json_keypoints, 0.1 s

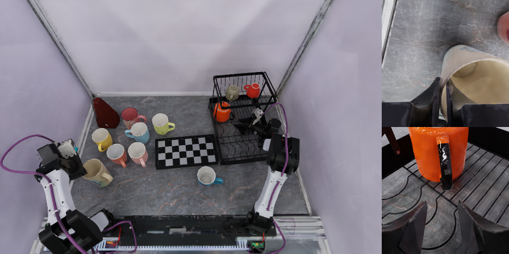R 513 -301 57, 65 76 -7, 76 -65 -2, 42. L 210 431 123, 45 11 -88, 39 -92 8, 8. Camera -94 -40 981, 53 0 -85, 0 -100 0
{"right": {"points": [436.0, -392.3, 65.3, 489.7, -280.9, 57.5, 537.0, -321.1, 56.1]}, "left": {"points": [155.9, 417.9, 229.0, 215.8, 418.8, 124.1, 205.0, 444.1, 121.8]}}

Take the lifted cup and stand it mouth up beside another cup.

{"right": {"points": [461.7, -369.7, 58.6, 515.2, -258.2, 50.9, 562.4, -297.9, 50.7]}, "left": {"points": [158.0, 419.1, 225.2, 217.1, 425.2, 120.5, 209.3, 443.5, 119.1]}}
